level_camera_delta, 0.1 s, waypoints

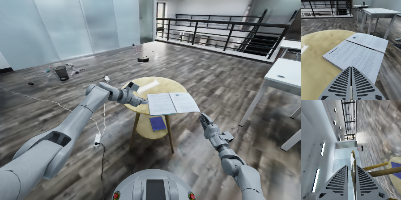R 354 575 603, -11 0 99, -10 99 -1, 23. L -22 512 679, 62 58 53, 64 1 -76, 0. Base. Camera 584, 0 59 81, 100 0 0

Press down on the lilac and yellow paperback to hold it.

R500500500500499501501 L502498500499500499501 B499499500
